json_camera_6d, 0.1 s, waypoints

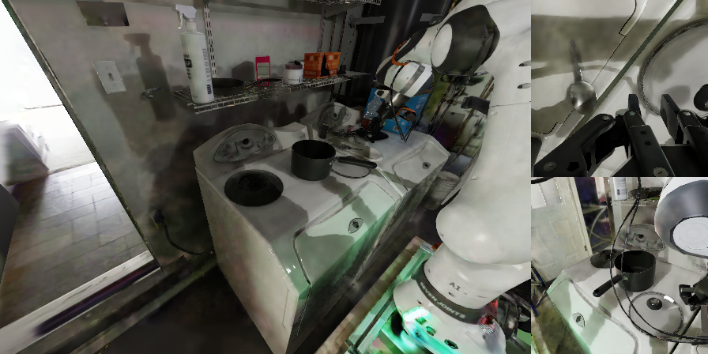R 489 -192 928, -34 73 59, -32 51 -80, 27. Camera 493, 1 -82 -58
{"arm": {"position": [0.489, -0.192, 0.928], "rotation": [0.885, 0.461, -0.059, -0.317, 0.506, -0.803], "gripper": 0.027}}

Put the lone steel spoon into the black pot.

{"arm": {"position": [0.511, -0.199, 0.963], "rotation": [0.893, 0.449, 0.018, -0.247, 0.524, -0.815], "gripper": 0.028}}
